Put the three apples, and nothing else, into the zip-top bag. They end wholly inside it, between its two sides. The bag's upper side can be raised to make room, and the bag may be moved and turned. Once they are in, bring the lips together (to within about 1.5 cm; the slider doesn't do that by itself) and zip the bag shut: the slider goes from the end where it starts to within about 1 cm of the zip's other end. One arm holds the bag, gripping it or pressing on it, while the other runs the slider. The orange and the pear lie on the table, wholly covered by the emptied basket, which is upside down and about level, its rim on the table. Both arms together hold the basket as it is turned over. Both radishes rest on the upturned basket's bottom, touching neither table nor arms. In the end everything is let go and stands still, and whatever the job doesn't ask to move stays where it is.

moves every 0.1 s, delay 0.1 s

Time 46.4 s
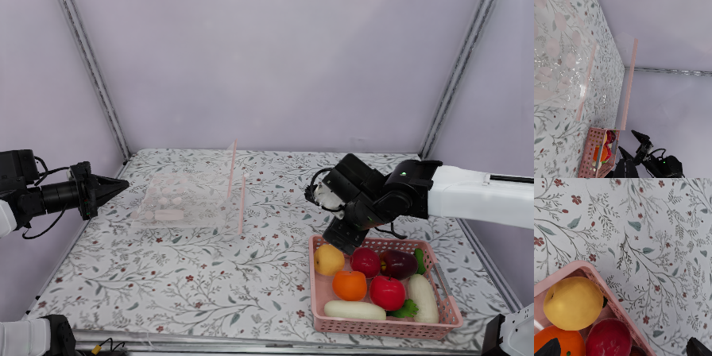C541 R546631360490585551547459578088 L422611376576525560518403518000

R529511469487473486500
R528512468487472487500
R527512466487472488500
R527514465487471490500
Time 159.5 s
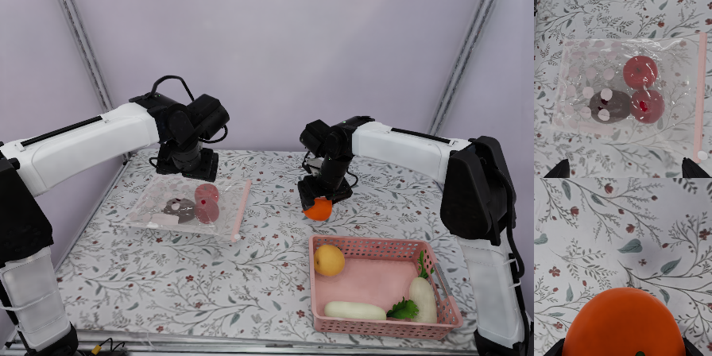C541 R533646390489598516594505534075 L453616391482583552598521500080

R496516530499498499500
R498515526499499499500
R500512522
R500507519500499499500
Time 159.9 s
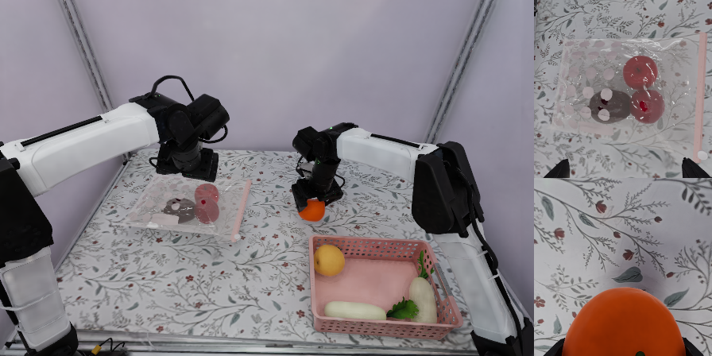C541 R531656398491599514594504534075 L453616391482583552598521500080

R501504517
R501501516500498500500
R503499513
R504497511
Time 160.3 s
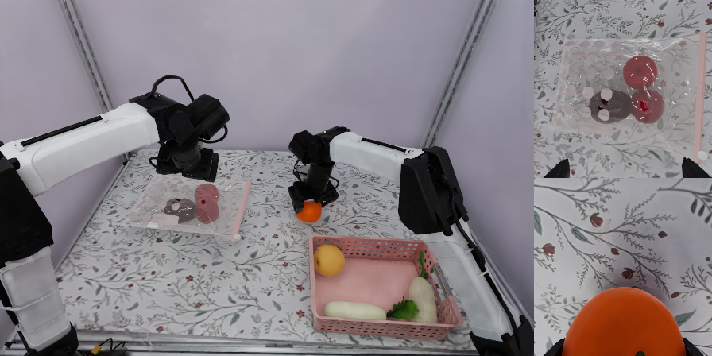C541 R530659401492599513594503534075 L453616391482583552598521500080

R505498507
R504499506
R504502505
R505504505
R505503505
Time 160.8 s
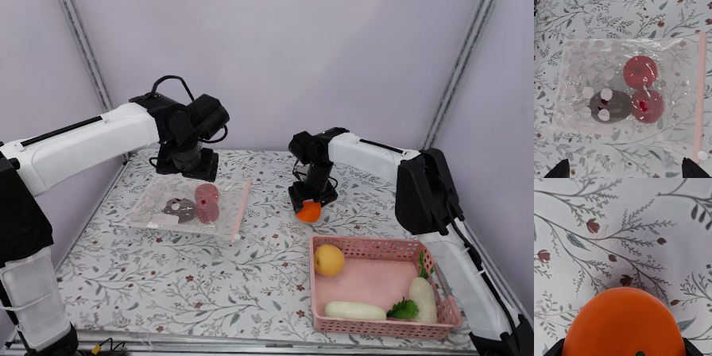C541 R530660402492599513594503534075 L453616391482583552598521500080

R505501504
R505501505
R505501505
R505501505
R505501504
R505501504
R505501504
R505501505500499500514
R505501505500499500511
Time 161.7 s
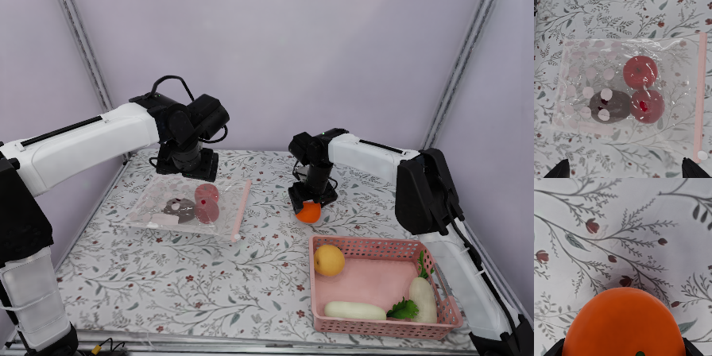C541 R530660402492599513594503534078 L453616391482583552598521500080

R505501504500499500508
R504500504
R503499503
R500498503
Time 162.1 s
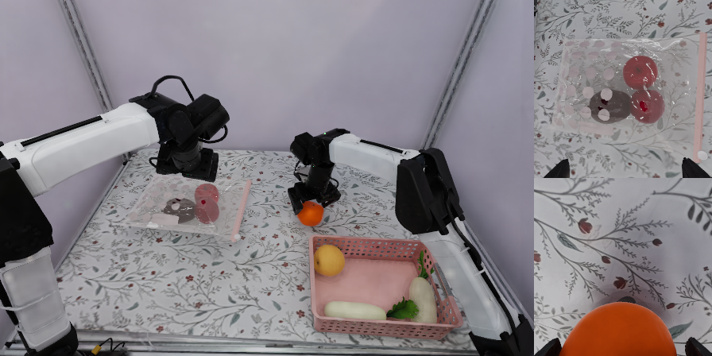C541 R532661403493599512594503535087 L453616391482583552598521500080

R499480500503500503500
R499463499506500505500
R500446497509500506500
R499427497512500509500
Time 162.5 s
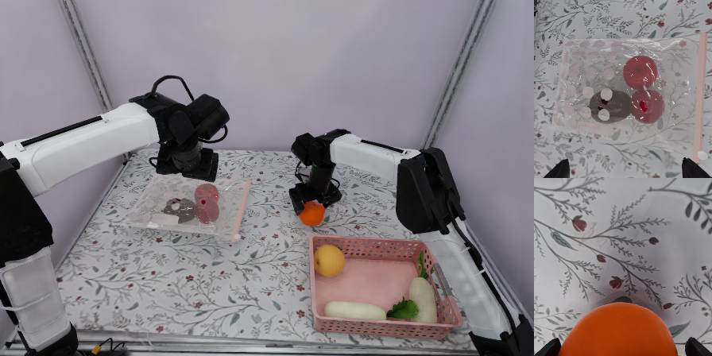C541 R533659401492599512594503535087 L453616391482583552598521500080

R500423488513501512500
R502432477512502513500
R503452474508503511500
R500464471506504512500
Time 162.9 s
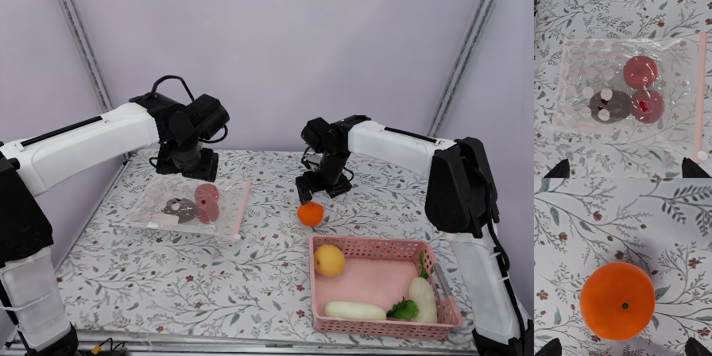C541 R536644395486597520593506535087 L453616391482583552598521500080

R497471470506504514500
R499475463505505514500
R498469461506505516500
R494463462508505517500
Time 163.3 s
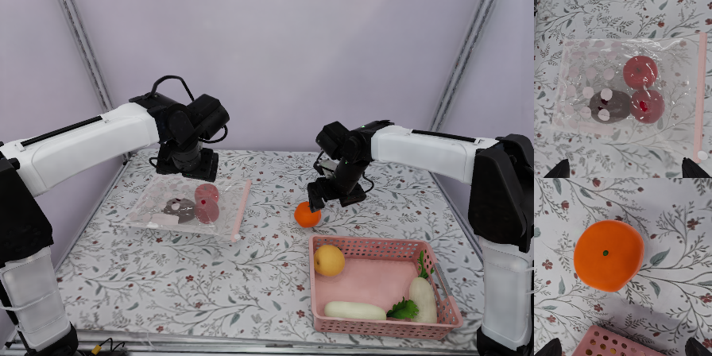C541 R540641382480596521594513531087 L453616391482583552598521500080

R493465463507504517500
R495474462506505517500
R496482462505505516500
R496488463504505515500
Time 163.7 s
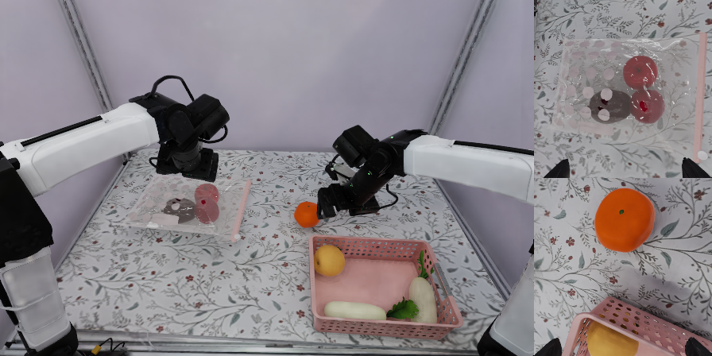C541 R543638369471592525593522528087 L453616391482583552598521500080

R492486478504504513500
R490489485504503512500
R491493489504503511500
R493499485503502509500
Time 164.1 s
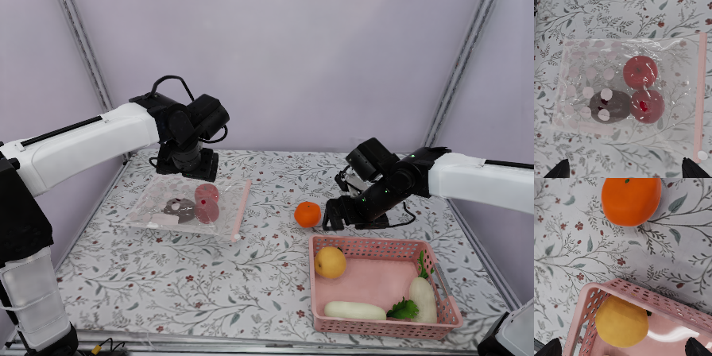C541 R543639364466590527593527526087 L453616391482583552598521500080

R493496486503502509500
R491492490504502509500
R491491493504502509500
R492492493504501508500
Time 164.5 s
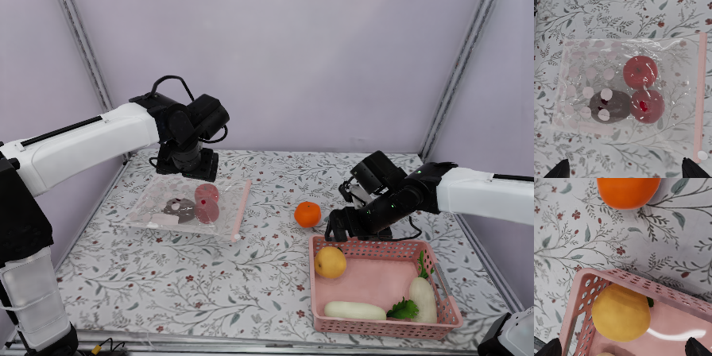C541 R544641359464589528592530525087 L453616391482583552598521500080

R492492493503501508500
R492492493503501508500
R492491493503501508500
R491490495503501507500
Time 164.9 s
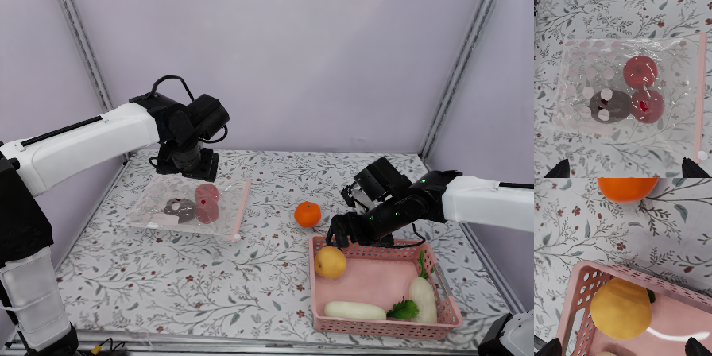C541 R545643358462588528592532525087 L453616391482583552598521500080

R491489497503500506500
R491488499503500506500
R492489500502500505500
R492489499502500505500
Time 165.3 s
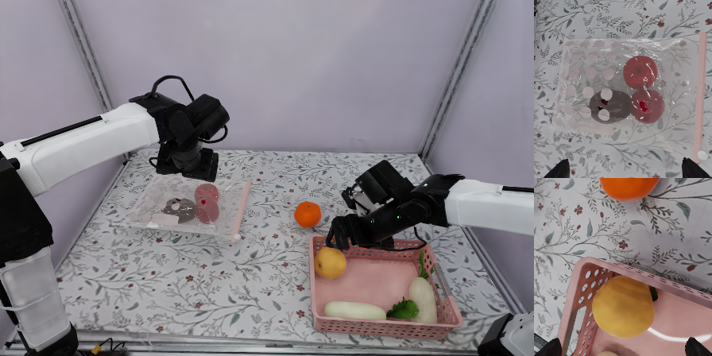C541 R544643357461587529591533525087 L453616391482583552598521500080

R493489499502500505500
R493489499502500504500
R495492500502500503500
R497496500
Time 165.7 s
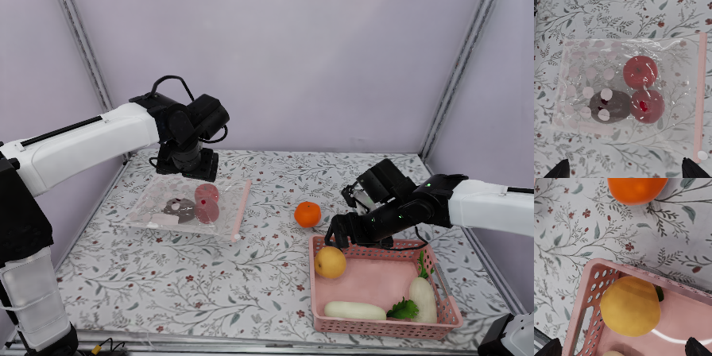C541 R543640357458585530590535525087 L453616391482583552598521500080

hold
hold
hold
R497512498497500497500
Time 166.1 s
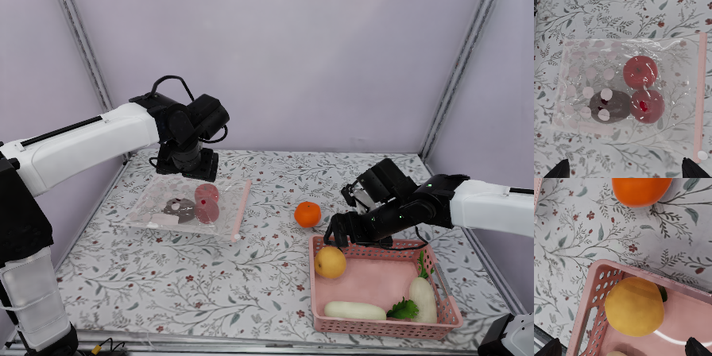C541 R542640356457585530590536525087 L453616391482583552598521500080

R495524496494500495500
R493538497490500492500
R494547500488501489500
R495547503489501489500
R494540505491501491500
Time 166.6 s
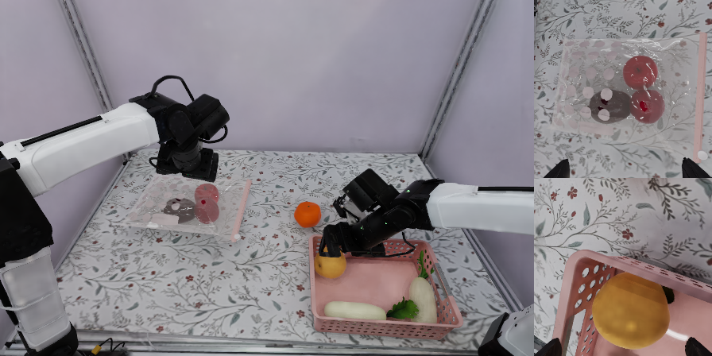C541 R541655354467593518593529521087 L453616391482583552598521500080

R493527508495501494500
R494519508497501496500
R496510507
R497504506
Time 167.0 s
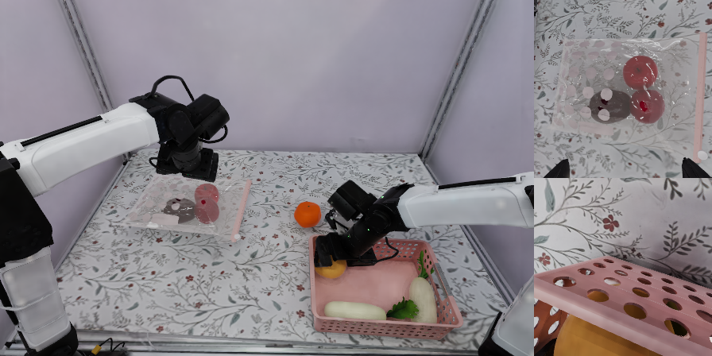C541 R539661355470594514594527520087 L453616391482583552598521500080

R498501505500500499495
R499501505500500499495
R499502504500500498490
R500502503500500498490
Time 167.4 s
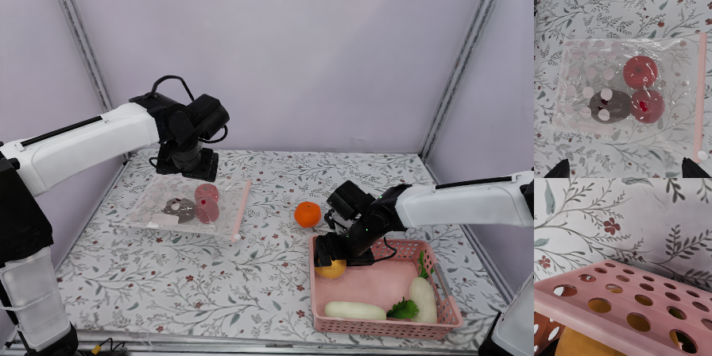C541 R539661356470594514594527520080 L453616391482583552598521500080

R500502503500500498490
R502502501500500498490
R503501500500500498490
R503501500500500498490
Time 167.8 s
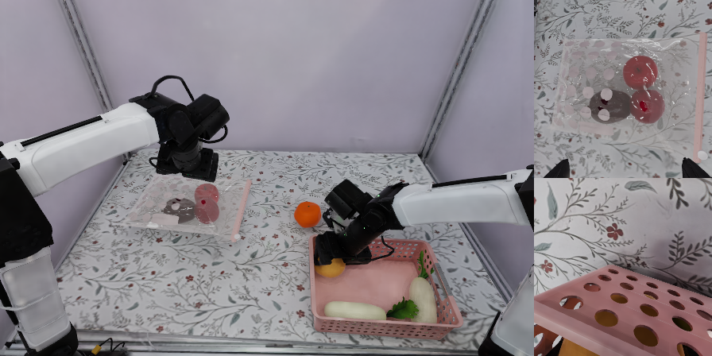C541 R538661357470594515594527520072 L453616391482583552598521500080

R503501499500501499490
R503501499499500499495
R503502498499500499495
R503483497503500502495
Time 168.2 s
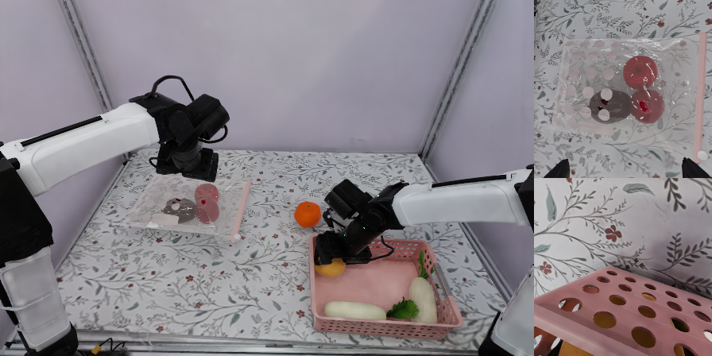C541 R538661357471594515594526520072 L453616391482583552598521500080

R504464497507500506505
R505446497510500509500
R504433497513500512500
R506434496513500512500
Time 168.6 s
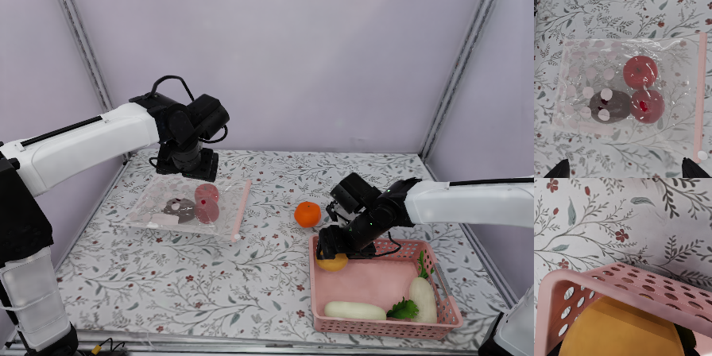C541 R539649357464591523592531522072 L453616391482583552598521500080

R507439495512500511500
R508449503509500508500
R509455512508500507500
R511472527505499502500
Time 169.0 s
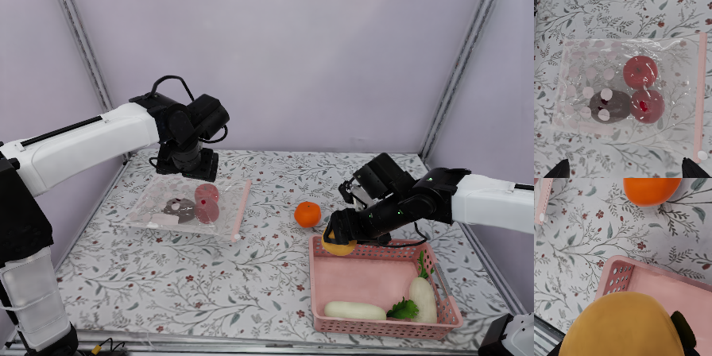C541 R541631358457584533590537525072 L453616391482583552598521500080

R514490536502499499500
R514501540499498496500
R512511540497497495500
R511513538496496495500
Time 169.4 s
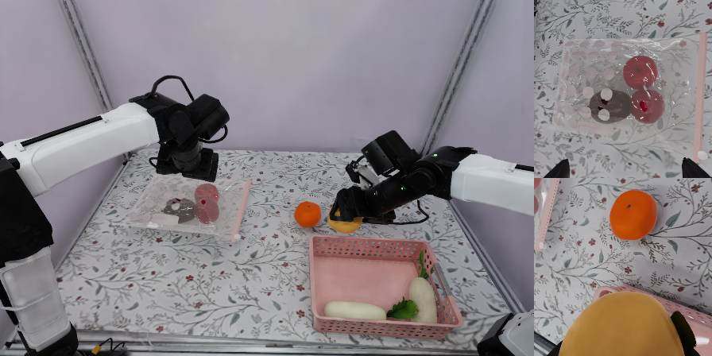C541 R546632369462586533592532522072 L453616391482583552598521500080

R510510534497495496500
R509515532496495497500
R508521530495496497500
R506520524495496498500
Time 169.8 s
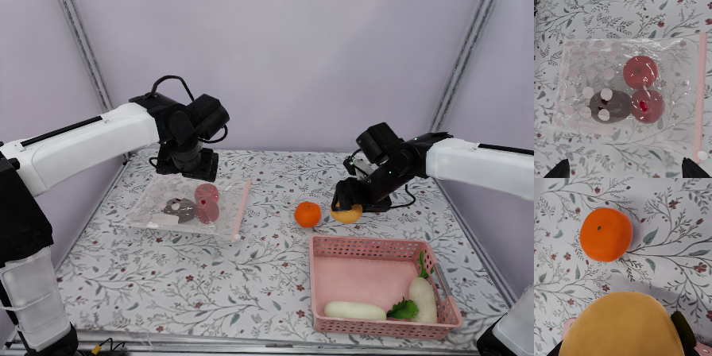C541 R550639382468591528594526521072 L453616391482583552598521500080

R505526520494496499500
R504527517494497500500
R503525515494497501500
R502525514494498501500
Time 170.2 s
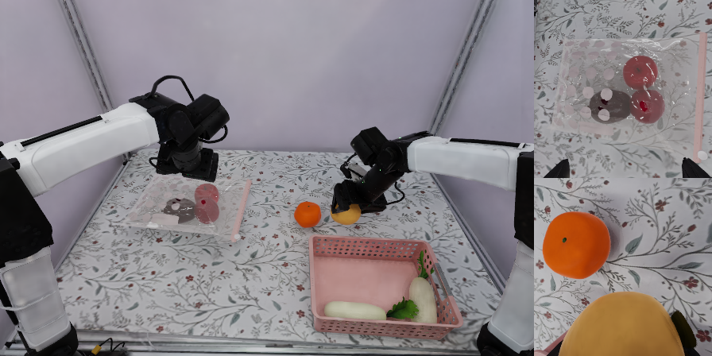C541 R552648386472594521595524520072 L453616391482583552598521500080

R500520513496498502500
R500515512497498502500
R499512510498498503500
R499509510498498503500
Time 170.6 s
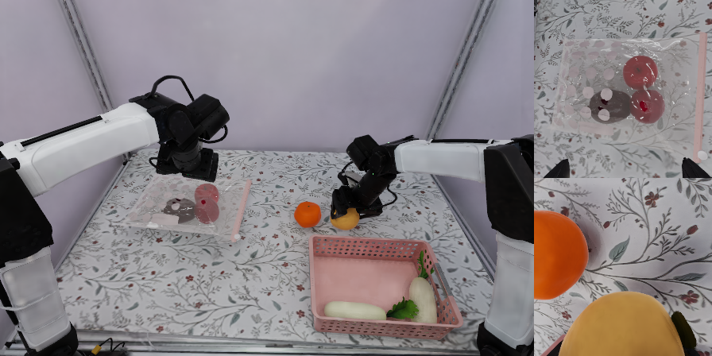C541 R553656389474595515596523519072 L453616391482583552598521500080

R499505507499498503500
R498504506500498504500
R498504503500499504500
R498506503501499504500
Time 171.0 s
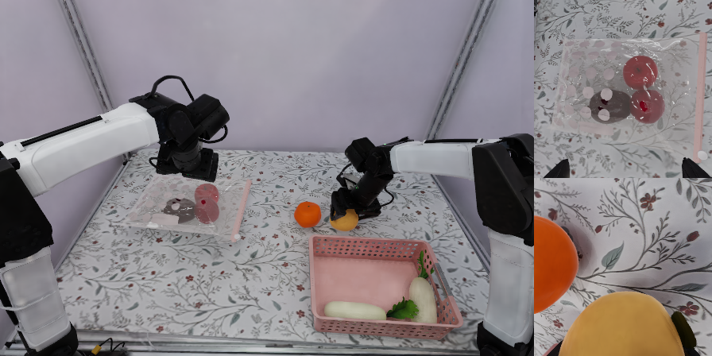C541 R553657390474596514595523519072 L453616391482583552598521500080

R498508503501499504500
R498510503500499504500
R499510501500499503500
R499508499499499503500
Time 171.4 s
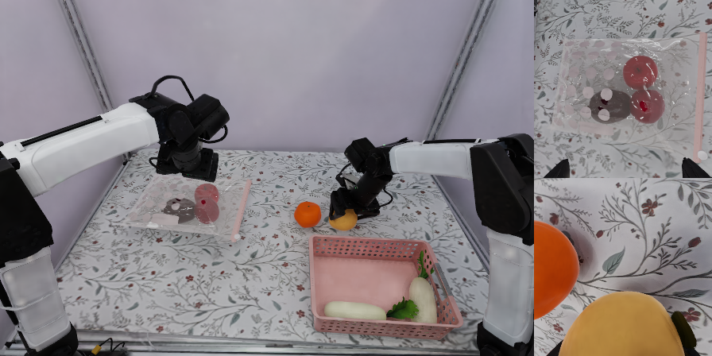C541 R553659391474595514595523519072 L453616391482583552598521500080

R500506499500499503500
R500504499500499503500
R500504499500499503500
R500504499500499503500
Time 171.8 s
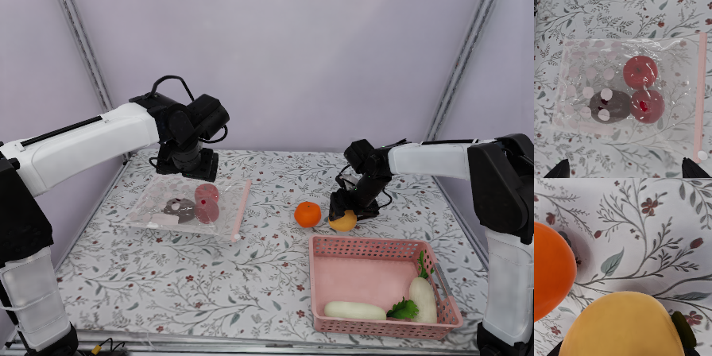C541 R553659391474595515595523520072 L453616391482583552598521500080

R500503499500499503500
hold
R498499501
R498498501
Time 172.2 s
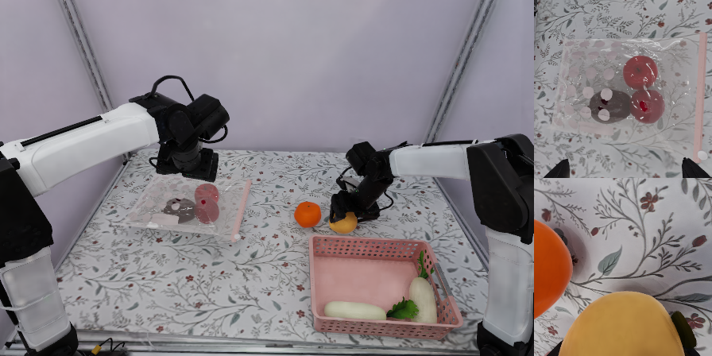C541 R553661391471595514595526520072 L453616391482583552598521500080

R499498500
hold
hold
hold
R500499500500501500515
